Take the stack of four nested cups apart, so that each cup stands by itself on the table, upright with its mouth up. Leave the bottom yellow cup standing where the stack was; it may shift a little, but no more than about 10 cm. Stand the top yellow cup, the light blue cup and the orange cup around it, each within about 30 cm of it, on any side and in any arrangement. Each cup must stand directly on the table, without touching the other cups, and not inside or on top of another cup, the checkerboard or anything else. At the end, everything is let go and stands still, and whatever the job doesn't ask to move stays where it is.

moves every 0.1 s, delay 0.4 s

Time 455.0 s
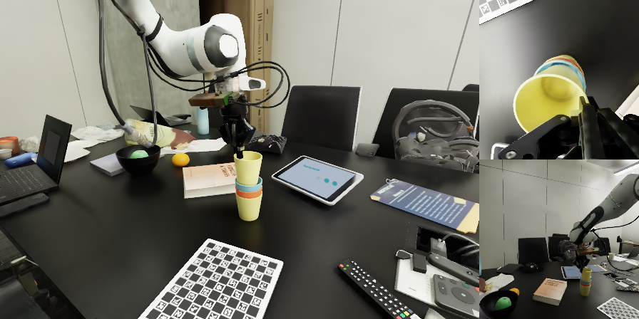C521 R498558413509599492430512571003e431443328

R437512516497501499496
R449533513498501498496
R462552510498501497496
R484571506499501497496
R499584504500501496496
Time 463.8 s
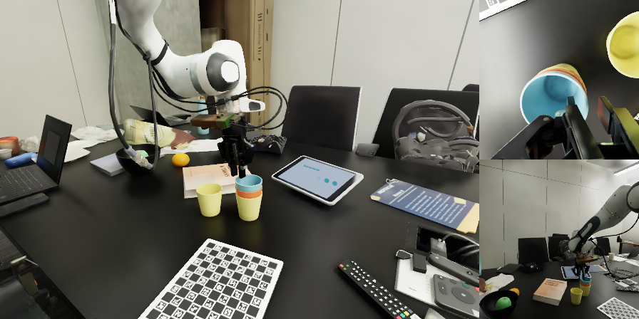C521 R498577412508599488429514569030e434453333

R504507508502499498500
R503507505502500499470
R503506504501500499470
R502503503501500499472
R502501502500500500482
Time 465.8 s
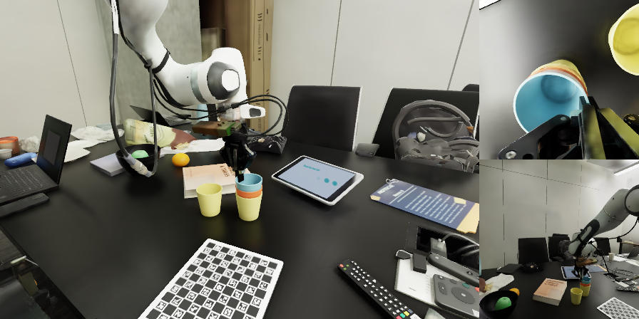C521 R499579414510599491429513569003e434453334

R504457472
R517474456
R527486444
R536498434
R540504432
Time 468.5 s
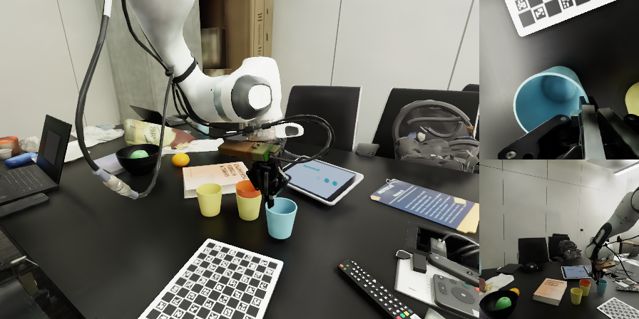C521 R518586388510599490429514569003e443451327

hold
hold
hold
R503508503
R505516505
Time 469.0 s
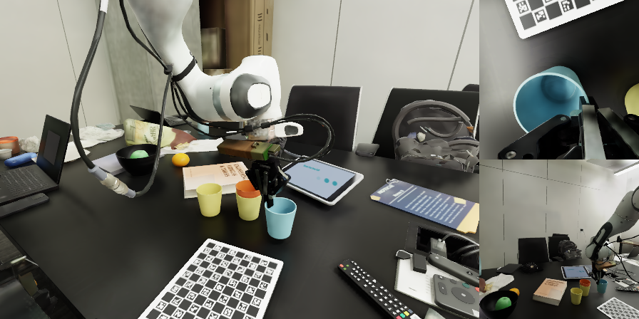C521 R518585387509599490429514569003e442451327

R505520505
R505523505
R505519505
R505514506
R504508505500500499526
R502503504500500499526
R502496504500500500525
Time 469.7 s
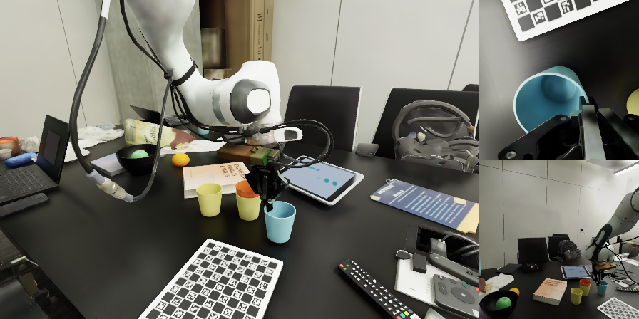C521 R517589386509599490429514569003e443452328

R502490503500500500516
R502478503500500500507
R501467502
R494466507
R486470511
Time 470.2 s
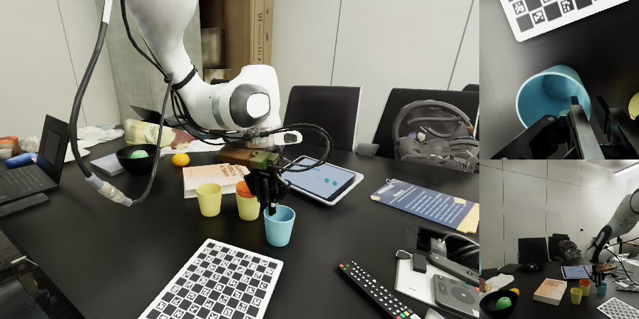C521 R517589387510599491429514569030e443452328

R471481527497500501500
R459491542497500501500
R452498554496502501500
R450501561496503501500
R461504555497503500500
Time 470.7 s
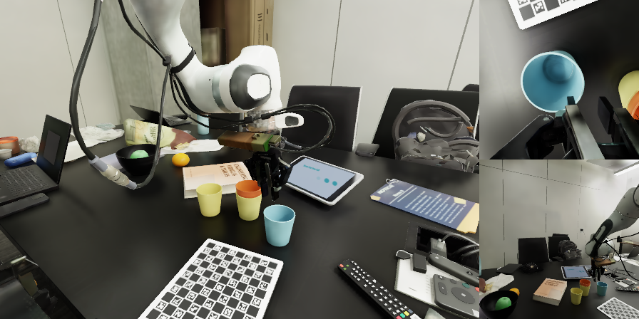C521 R517578391511599493428512569030e440448327

R473507545497503500500
R488509527497504500500
R499509514497504500500
R504508506497504500500
R504506503497504500500
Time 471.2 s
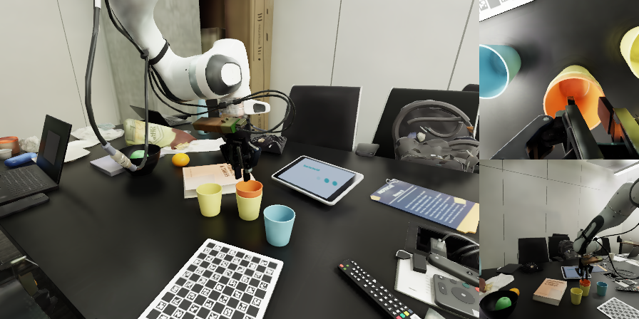C521 R498576411510599493427512567030e433449331

R503505503497504500500
R502505503497504500500
R503504504498503500500
R503503504
R503501503
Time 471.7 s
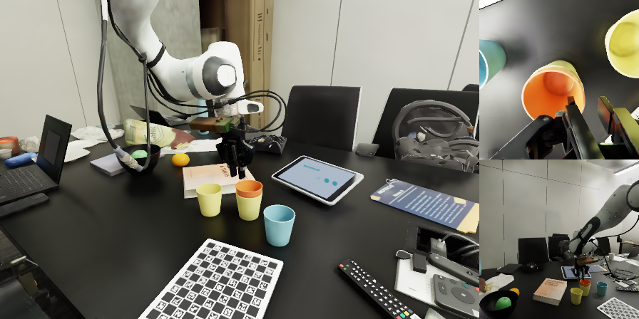C521 R497577413510599492428513568030e432452334

R502500502
hold
hold
R499498499
R498499499
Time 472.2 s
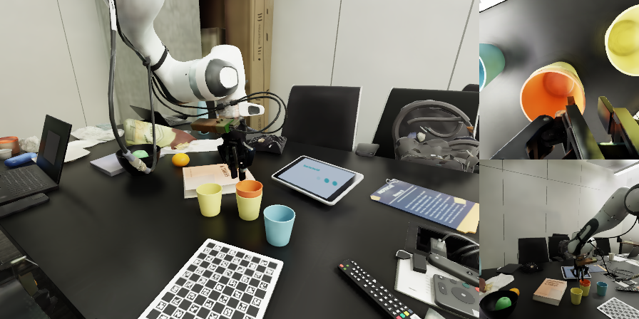C521 R498578414509599490430514570030e433454335

R498499499
R498499499
R499499499
R499498498
R499498498
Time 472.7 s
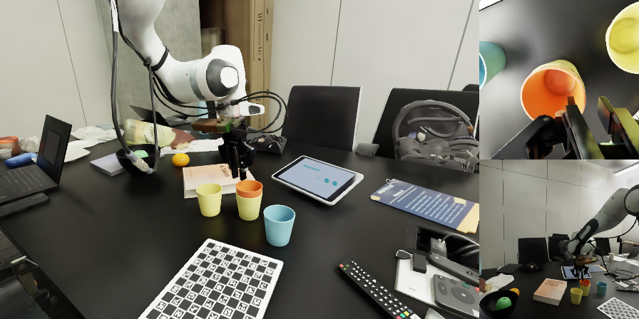C521 R498578415510599490429514569030e433454335

R499498498
R499498499
R499498499
R499499499
R499499498
R498499498
R498500498
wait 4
R502507501
R503514501
R504520501
R505526503
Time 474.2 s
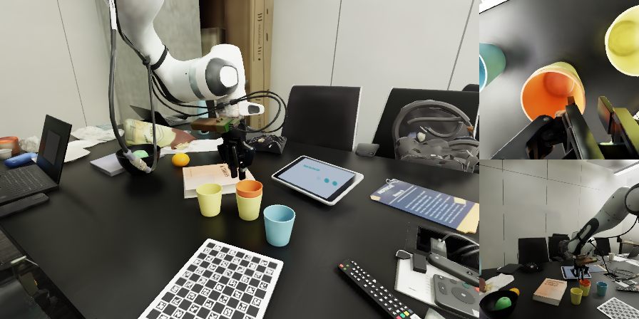C521 R498578414509599490429514569030e433454335

R506523505
R507518507
R507512509
R507508510
R506506509
R505504507
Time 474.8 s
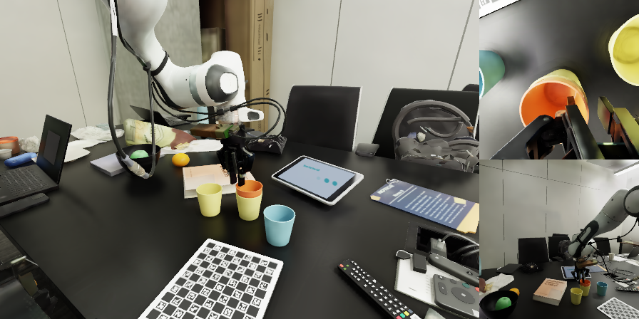C521 R497583412509599488429514569030e434456335

R503503504501500500470
R501502502500500500470
R500500501500500500472
R499499500500500500482
R498499499500500500492
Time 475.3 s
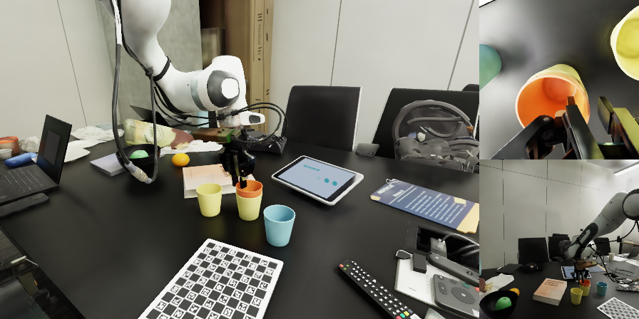C521 R499585414510599490429514569027e434458336

R498499499
R498499499
R498499499
R498499499
R498499499
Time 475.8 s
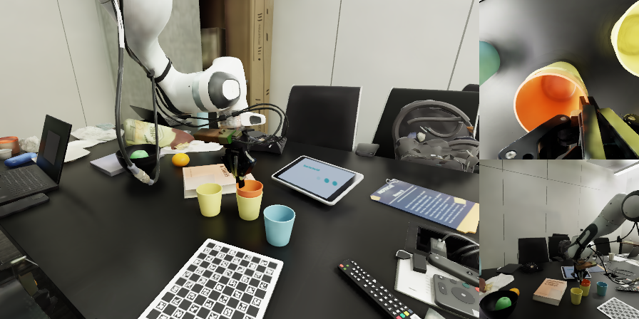C521 R499585415510599490429514569003e434458336

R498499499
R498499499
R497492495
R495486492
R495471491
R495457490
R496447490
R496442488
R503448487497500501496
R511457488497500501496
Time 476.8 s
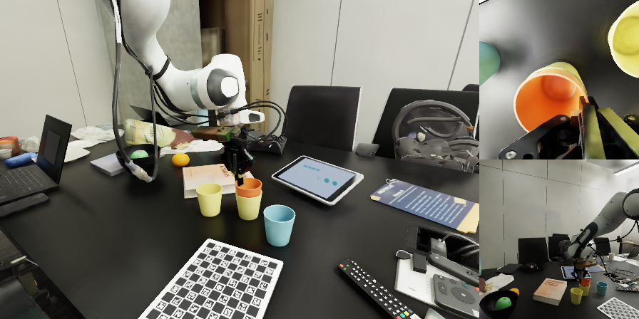C521 R499581415510599492429513569003e433455335

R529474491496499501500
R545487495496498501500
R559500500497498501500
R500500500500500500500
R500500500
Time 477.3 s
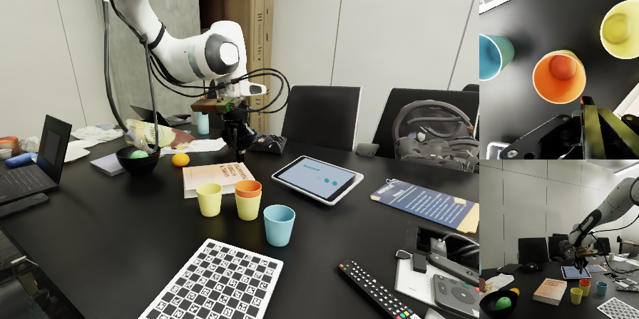C521 R501563415511599493431513571000e432448331

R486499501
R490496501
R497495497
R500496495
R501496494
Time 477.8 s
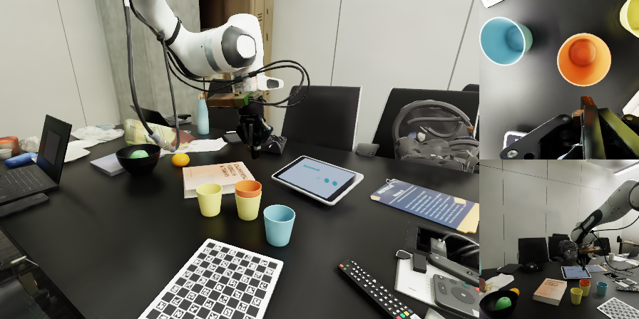C521 R509562415510599492431513571000e436450331

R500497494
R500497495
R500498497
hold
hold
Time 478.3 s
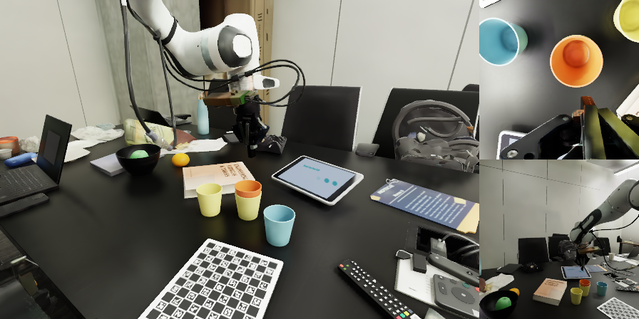C521 R508561415510599492430513571000e435450331

hold
hold
hold
R502508503499500500530
R505515506499500500530
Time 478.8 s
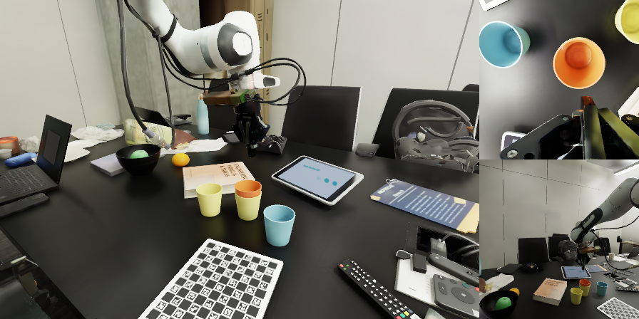C521 R508561414510599492431513571000e434449330

R497525506499499500528
R490534506498499500518
R483539507498499500510
R478541506
R481535505
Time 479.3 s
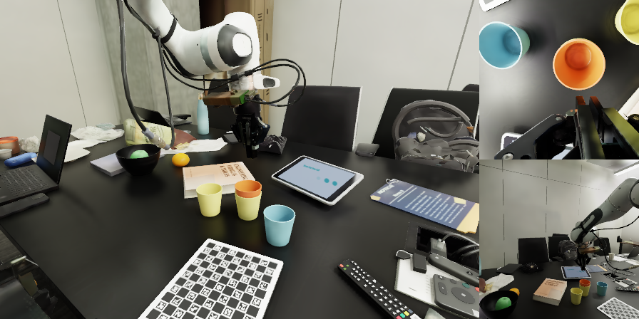C521 R507562413510599492431513571020e434450331

R485528504499499500500
R493517503
R498510503
R502505503
R502504503
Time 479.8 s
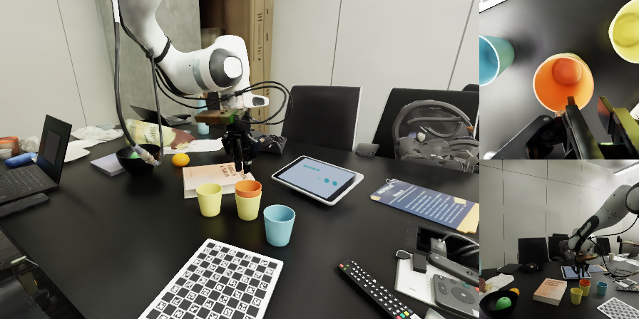C521 R500575414510599490430514570030e433453334

R502504503
R502504503
R502504503
R502504503
R502503503
R502502503
R502500503
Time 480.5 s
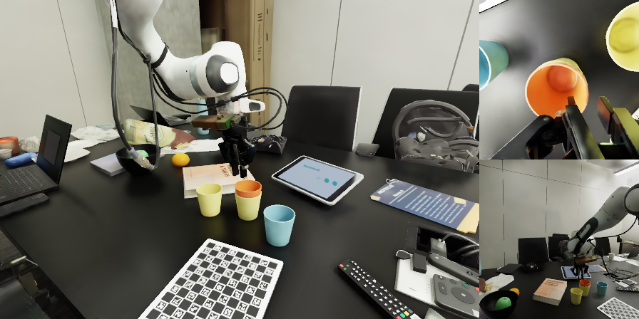C521 R499576414510599489430515570030e432454335

R502500502
hold
hold
hold
hold
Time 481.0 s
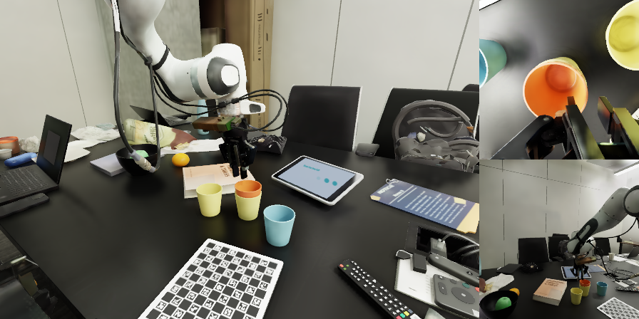C521 R499577415510599490430514570030e433455335

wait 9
R497499498
R495499498
R494507496
R494514495
R496520494
R498524495
R500519498
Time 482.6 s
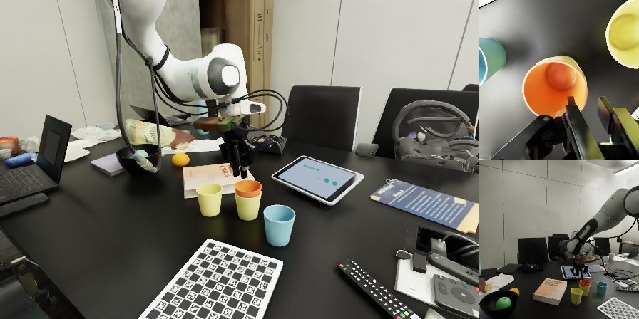C521 R499578416510599490430514570030e433456336

R501512501
R502506503
R502501504503499499500
R502500504503499499500
R501501502
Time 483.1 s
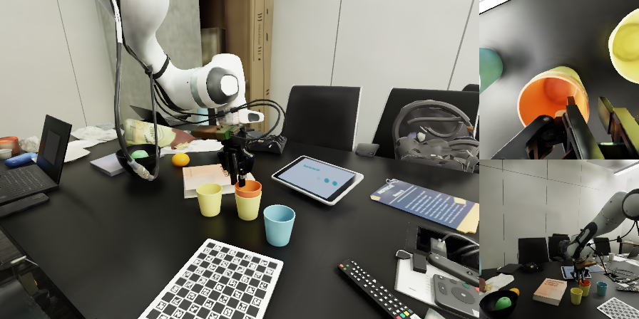C521 R498584413509599487430515569030e433458336

R500501500501500500470
R499501499501500501470
R499500499501500501473
R499500499501500501482
R499499499500500501492
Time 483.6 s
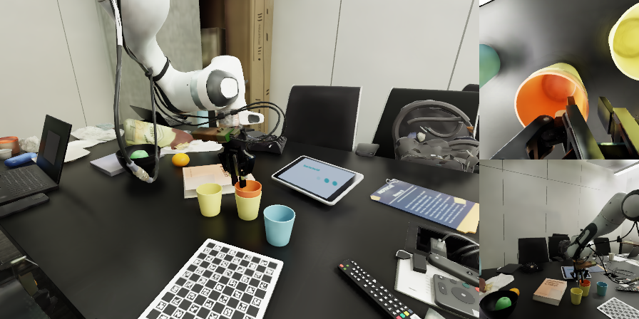C521 R498584414510599489429515569027e434458337

R498499499
R498499499
R498499499
R498499499
R498499499
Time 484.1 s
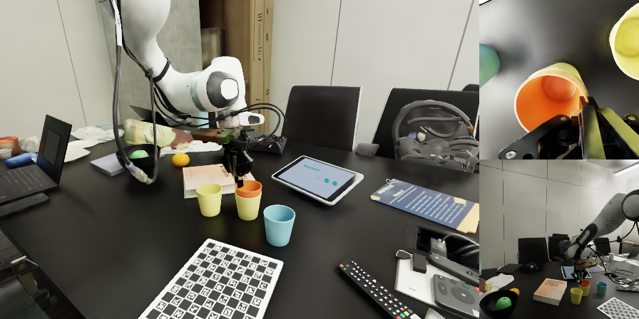C521 R498585414510599490430514570003e434458336

R498499499
R498499499
R497492496
R495486493
R495471492
R495458492
R496448493
R496443494
R505450495
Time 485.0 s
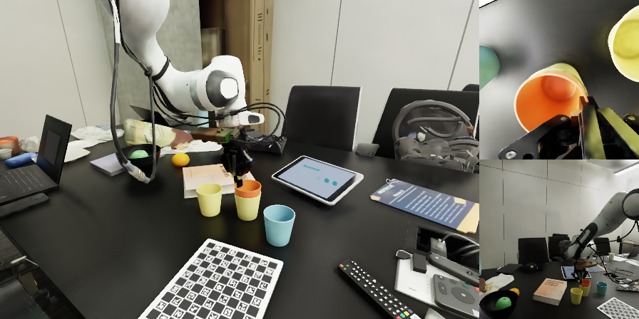C521 R498583413509599490430513570003e433455335

R514459495
R534476497498499498496
R552489500498499498496
R566500505498500498496
R575509510497500498496
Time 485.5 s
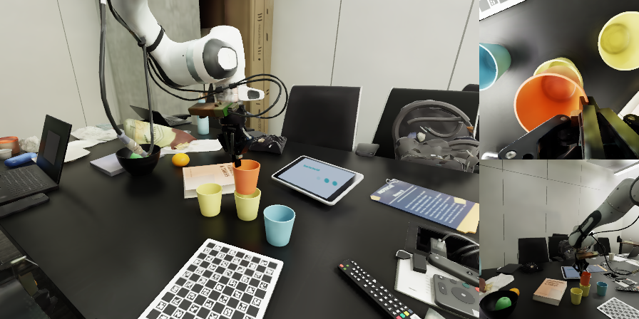C521 R497565414508599492429511570003e433448331

R568528514
R558544517
R538559517
R523566516
R512558514
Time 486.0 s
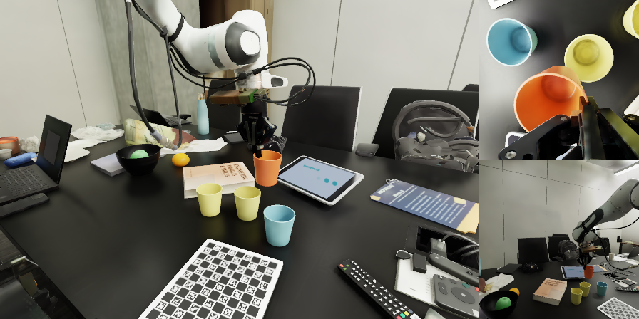C521 R516561412509599491430512570003e439454331

R508546514
R508527514
R510513513502500498496
R510504512502500498496
R509502510502500498496
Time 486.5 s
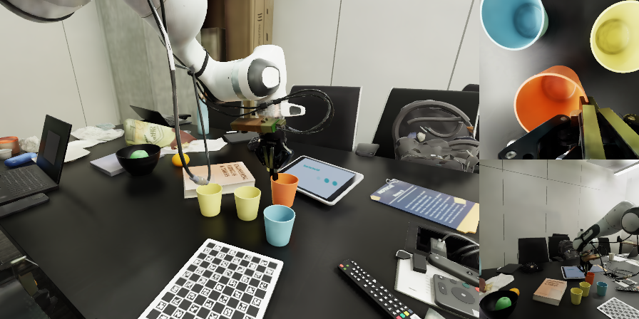C521 R524582412508599488429514569003e446471335

R508502509
R506504508
R505504507
R504504505
R503501503
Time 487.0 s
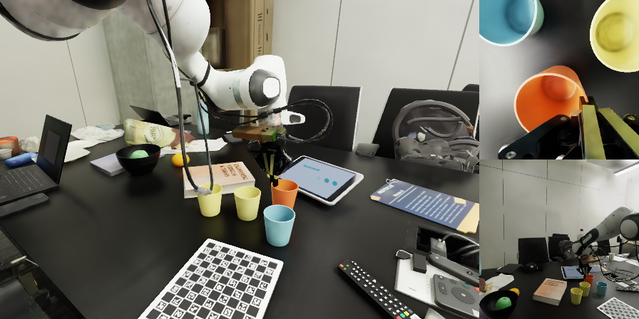C521 R525584414508599489429513569003e447476336

R502499501
R501498500
R500498499
R499498498
R499499497
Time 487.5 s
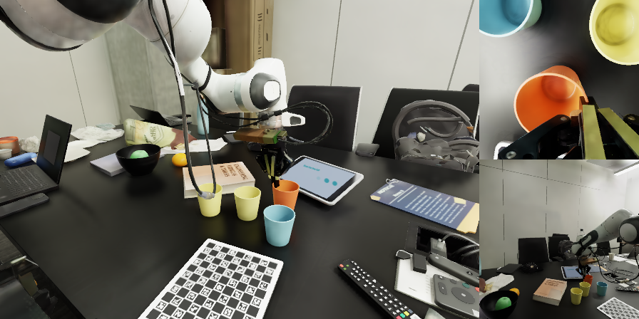C521 R526586416509599490429513569003e447479336

R499499497
R499499497
R498499497
R498499497
R499499497
R499499498
R499499498
R499499498
R499499498
R499499498
R499499499
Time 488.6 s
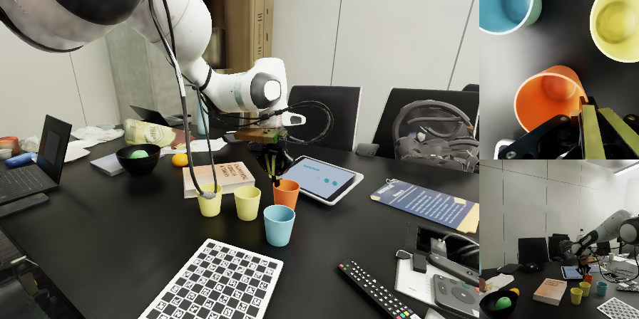C521 R526586416509599490429513569003e447479336

R500498499
R500498499
hold
R502506502
R504514505
R503517505
R504520506
R504517506
R504513506
R503507505501500499526
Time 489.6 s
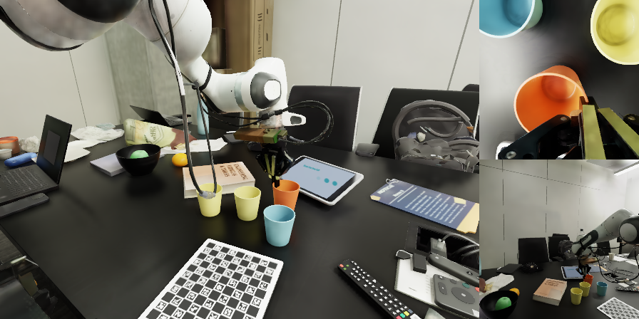C521 R526586415509599489429514569003e447479336

R503503504501500499526
R502496505501500498525
R501489506501499499516
R500474507501499499507
R498462507
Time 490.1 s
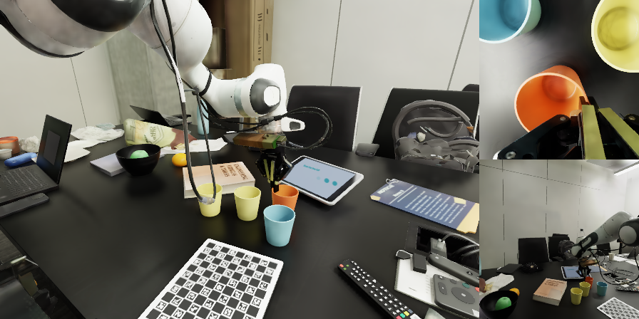C521 R525589415508599489429514569013e447480336

R496453505500500500540
R494449503500500500540
R494457502500500500540
R494467500499500500540
R496483498499500500537
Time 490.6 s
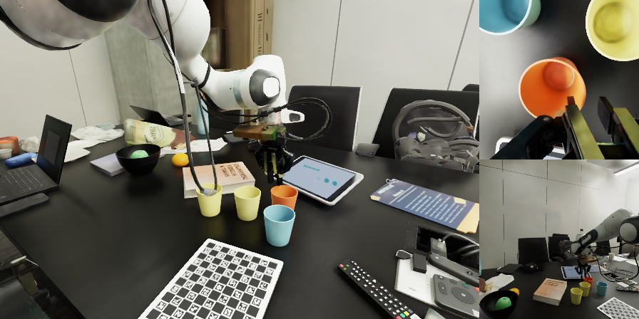C521 R525580417510599490429514569032e447476336

R498495498499500500528
R499502498499500500519
R500504498499500500510
R500503499
R501502500
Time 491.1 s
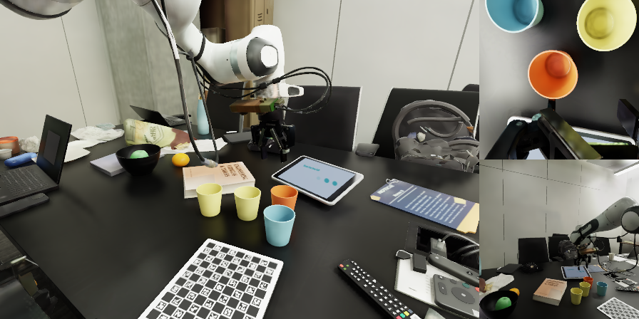C521 R524566418510599490429514569077e445468335

R501502501
R501502501
R501502501
R501502501
R501502501
R501502501
R501502501
R501501502
R501501502
R501500502
R501500502
R501499502
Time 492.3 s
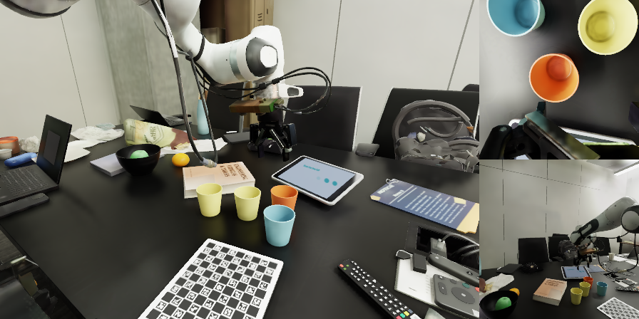C521 R523567418509599489429514569087e444468335

R501499502
hold
hold
hold
hold
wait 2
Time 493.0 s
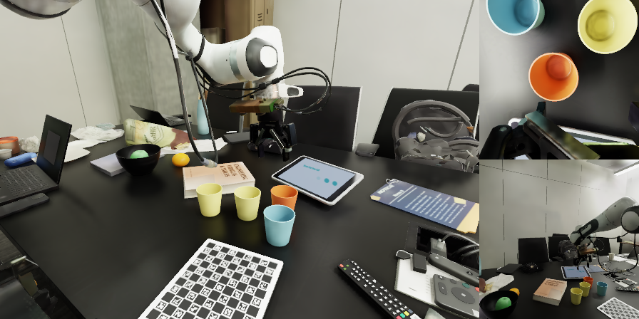C521 R524567418510599490429514569087e444468335

hold
hold
hold
hold
hold
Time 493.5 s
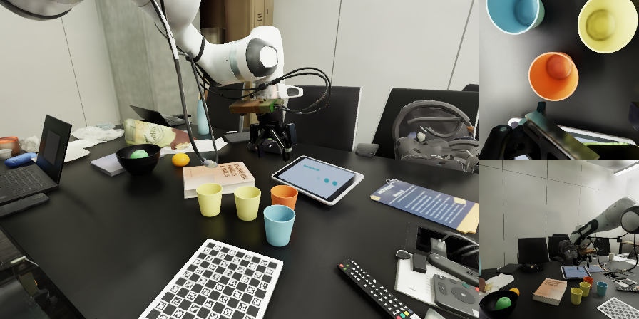C521 R524567418510599490429514569087e444469335

hold
hold
hold
hold
hold
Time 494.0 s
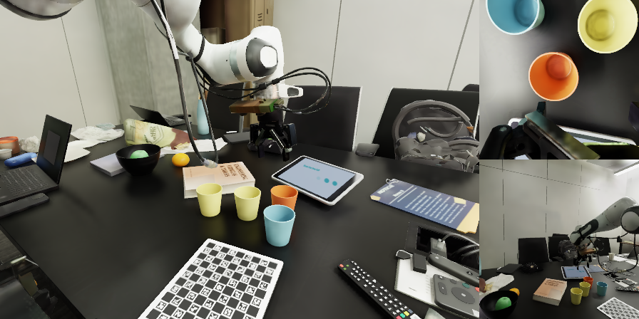C521 R524567418510599490429514569087e444469335

done
